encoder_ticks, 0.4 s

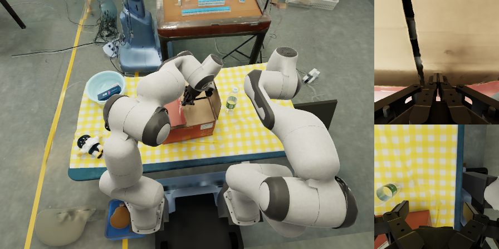R joints -5 -39 -7 -147 -5 107 37, 329 -333 344, -3 0 -100, -100 2 3, 85. L joints -21 14 -15 -112 24 104 -9, 469 16 216, -6 47 -88, -99 -13 0, 1. Camera -194 36 1192, 48 -2 -88, -8 -100 -1
1986,1605,1967,377,1992,3262,2468,85,1806,2212,1878,779,2325,3231,1942,1

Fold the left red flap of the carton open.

1986,1605,1967,377,1992,3262,2468,85,1838,2067,1906,720,2301,3177,2037,0
